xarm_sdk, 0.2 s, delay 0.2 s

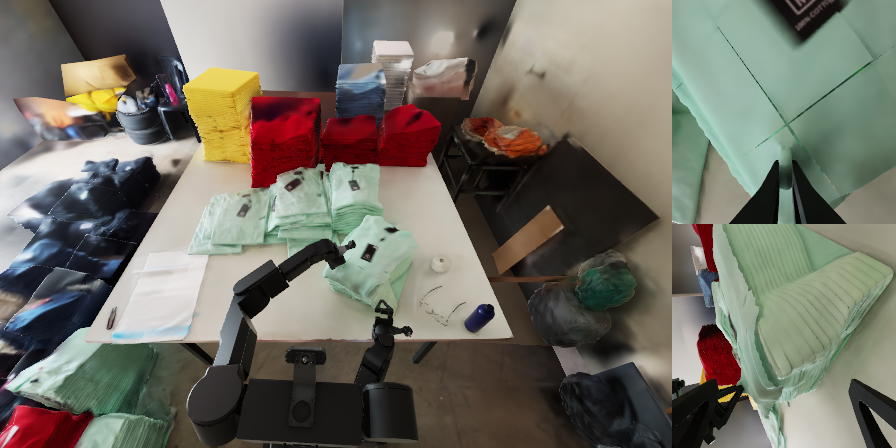R 368 -239 154, 93 -2 -37, -37 0 -93, 100. L 573 -70 186, 27 -35 -90, -90 -42 -11, 9. Camera -87 -67 1176, 66 2 -75, 5 -100 1
right.set_servo_cartesian([367.5, -239.0, 153.5, -111.9, -0.6, -91.3])
right.set_gripper_position(846)
left.set_servo_cartesian([572.6, -69.9, 186.2, -173.3, -25.2, -67.7])
left.set_gripper_position(73)

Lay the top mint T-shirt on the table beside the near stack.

right.set_gripper_position(844)
left.set_servo_cartesian([573.4, -69.0, 191.9, -173.1, -26.3, -67.5])
left.set_gripper_position(0)
